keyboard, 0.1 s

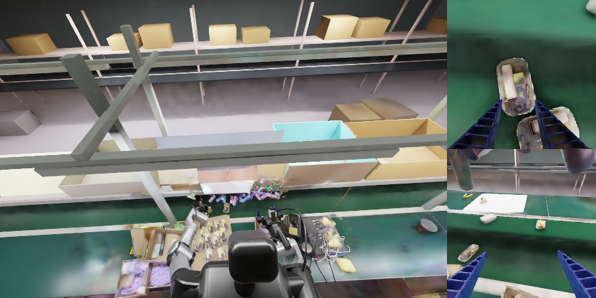R 242 1102 525, -20 26 95, 98 -1 21, 103. L -227 1323 654, -8 75 65, 99 -1 13, 50. Camera 1337, -2 71 70, 100 3 0

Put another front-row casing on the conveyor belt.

L> f2 w1 x17
